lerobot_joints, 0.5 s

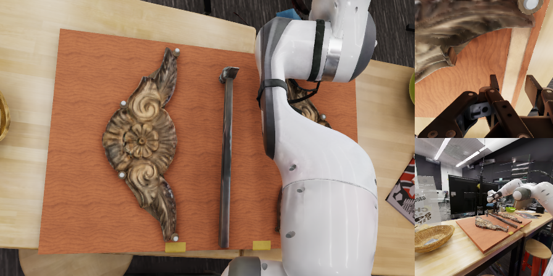R joints 4 42 -26 -69 -7 112 81, 713 -269 60, -6 -41 -91, 100 -8 -2, 38. Camera 449 193 732, 12 -24 -96, -5 -97 24
{"j1.pos": 3.8, "j2.pos": 41.8, "j3.pos": -26.2, "j4.pos": -69.4, "j5.pos": -7.1, "j6.pos": 112.4, "j7.pos": 80.6, "grip.pos": 43}

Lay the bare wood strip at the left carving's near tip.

{"j1.pos": 3.8, "j2.pos": 42.5, "j3.pos": -26.1, "j4.pos": -70.8, "j5.pos": -7.2, "j6.pos": 115.2, "j7.pos": 81.3, "grip.pos": 43}
